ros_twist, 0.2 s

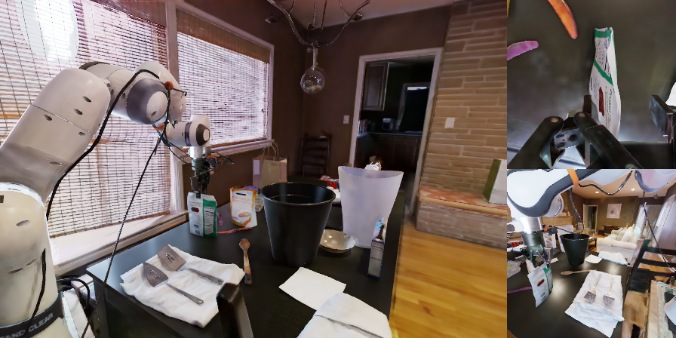R 604 292 204, -2 -2 -100, -86 -50 3, 61. Camera 19 -610 556, 69 69 -21, 71 -71 1

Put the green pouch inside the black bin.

twist: {linear: {x: 0.000, y: 0.000, z: -0.030}, angular: {x: 0.00, y: 0.00, z: 0.01}}
gripper: {position: 0.060}
